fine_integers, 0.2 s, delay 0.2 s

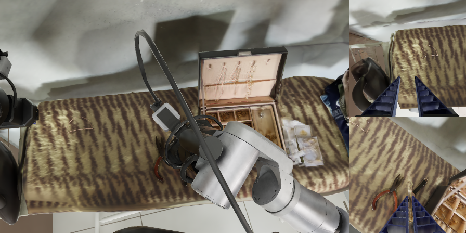R 395 23 95, 44 39 -81, 79 -59 14, 9. L 361 364 151, 30 6 -95, 21 -98 0, 31. Camera 139 -8 781, 41 6 -91, 15 -99 0
39489,2263,9462,-25286,-13344,-8924,909,36071,36356,15080,-30550,-3244,-4796,3088

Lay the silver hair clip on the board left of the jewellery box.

37344,6982,8315,-24796,-13584,-8676,0,36071,36363,15092,-30540,-3244,-4805,3038
